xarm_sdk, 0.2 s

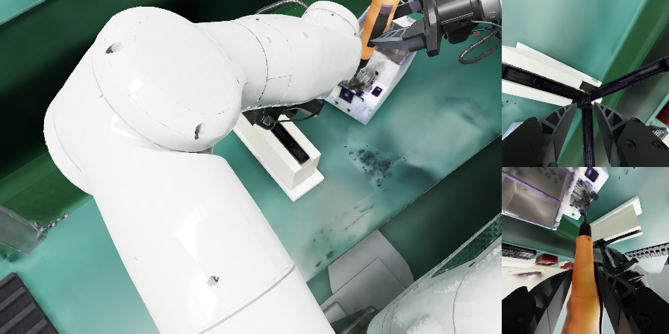R 380 -263 256, 56 61 -57, -74 68 0, 35. L 429 -75 149, 35 2 -94, 83 45 32, 38. Camera 107 203 860, 31 -24 -92, -61 -79 0
right.set_servo_cartesian([380.0, -262.9, 256.3, -179.8, 55.4, -132.4])
right.set_gripper_position(327)
left.set_servo_cartesian([429.0, -75.4, 149.5, 160.9, 8.4, 115.4])
left.set_gripper_position(357)

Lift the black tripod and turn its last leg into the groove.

right.set_servo_cartesian([379.9, -263.1, 246.9, -179.8, 55.4, -132.4])
right.set_gripper_position(0)
left.set_servo_cartesian([429.5, -70.7, 160.7, 161.8, 10.2, 115.5])
left.set_gripper_position(360)
